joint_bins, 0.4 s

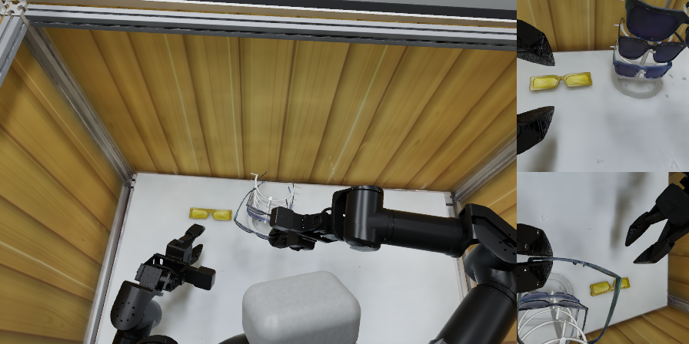R joints -86 -45 91 -126 -74 55 2, 369 12 205, 15 52 -84, 99 -14 9, 4. L joints 27 28 6 -130 -55 -3 -53, 391 221 121, 62 -32 -71, -71 14 -69, 53. Camera 41 60 1270, 45 -1 -89, 2 -100 1

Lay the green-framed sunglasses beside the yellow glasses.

133 131 124 131 114 128 123 0 151 128 138 118 128 114 153 147
